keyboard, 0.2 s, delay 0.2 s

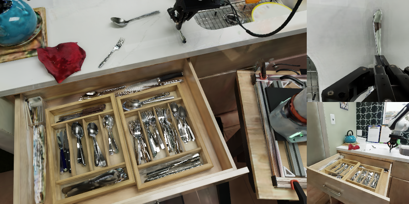R 109 665 704, -12 99 -6, -93 -13 -33, 5. Camera 708, 0 89 46, 100 0 0

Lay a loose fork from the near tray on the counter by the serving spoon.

> f3 w1 x5
